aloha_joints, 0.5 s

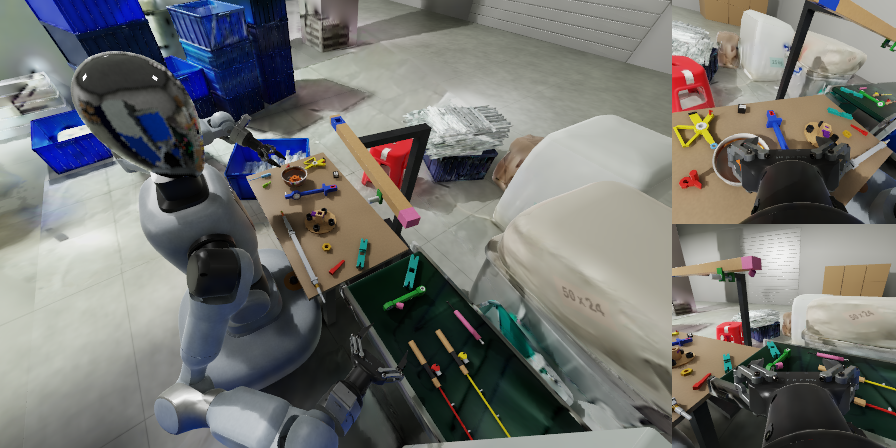R joints -100 70 100 116 28 -28 -73, 303 -457 599, 90 35 -26, 36 -93 1, 102. L joints 134 -34 -98 -109 -63 35 54, 352 401 567, 61 -59 -53, -52 -80 29, 102. Camera 75 -585 1304, 32 57 -76, 87 -49 0
[2.331, -0.585, -1.711, -1.910, -1.099, 0.604, 0.946, 1.00, -1.754, 1.223, 1.752, 2.030, 0.491, -0.485, -1.266, 1.00]

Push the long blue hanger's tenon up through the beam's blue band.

[2.278, -0.079, -1.378, -1.546, -1.420, 0.616, 1.015, 1.00, -1.754, 1.223, 1.752, 2.030, 0.491, -0.485, -1.266, 1.00]
